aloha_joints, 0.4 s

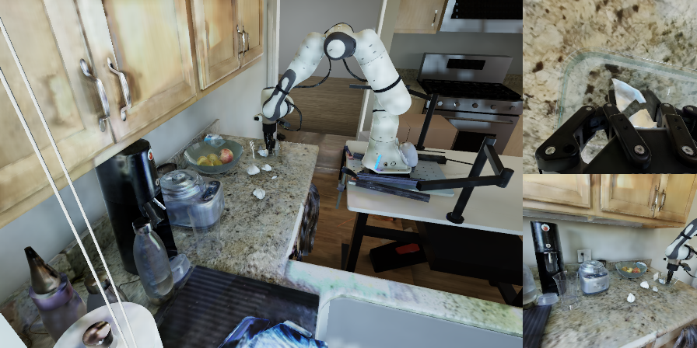R joints 7 34 -16 -121 23 152 -56, 551 -100 23, -1 0 -100, -49 87 1, 41. Camera 275 1339 751, 19 -84 -52, -98 -22 0
[0.122, 0.601, -0.272, -2.111, 0.410, 2.651, -0.981, 0.47]

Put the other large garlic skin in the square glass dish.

[0.113, 0.602, -0.263, -2.110, 0.416, 2.655, -0.991, 0.01]
